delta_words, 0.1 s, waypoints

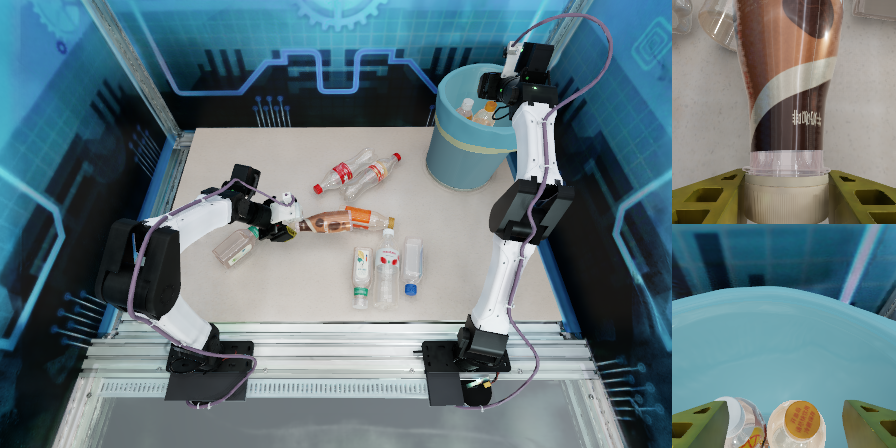R 427 564 754, 13 50 86, 99 -4 -13, 54. L -123 761 435, 64 75 15, 11 11 -99, 36. Camera 852, 0 86 50, 100 1 0

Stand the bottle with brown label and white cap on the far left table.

R left 80 up 50 near 10 tipaway 2 ccw 6 tipright 8 close 1 L left 50 up 40 away 60 tipaway 10 cw 1 tipleft 18 close 36
